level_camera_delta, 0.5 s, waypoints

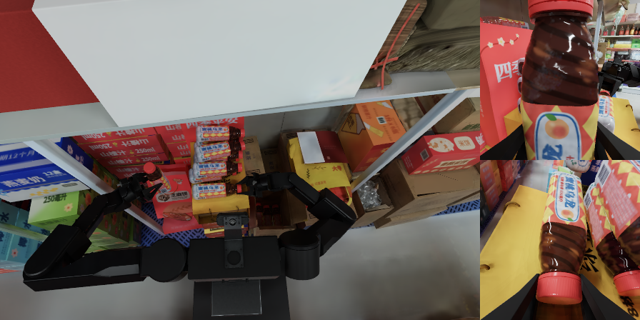R -24 1071 413, -91 41 -2, -12 -22 97, 38. L -347 964 415, 86 -10 50, 50 -1 -87, 55. Camera 1699, -2 89 46, 100 2 0

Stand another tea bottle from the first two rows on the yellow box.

R481424487486502492462 L500500500500500500460
